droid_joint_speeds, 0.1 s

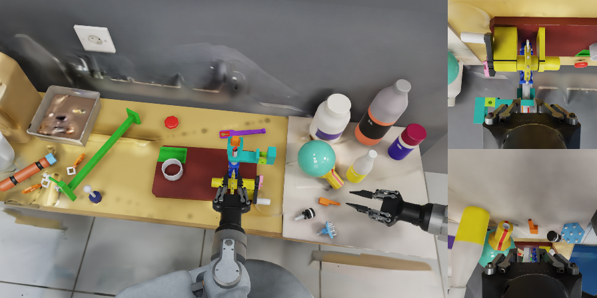R joints 57 -18 -133 82 -128 -34 50, 320 -417 77, 59 69 -43, -79 61 -10, 32. L joints 39 -69 55 -111 137 -8 71, 439 -111 146, 92 -27 -27, 28 96 -1, 24. Camera 84 -4 991, 45 -10 -89, -23 -97 0

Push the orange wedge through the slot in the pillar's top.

[0.55, -0.03, -0.30, -0.10, -0.20, 0.39, 0.39, 0.68, 0.00, 0.00, 0.00, 0.00, 0.00, 0.00, 0.00, 0.77]
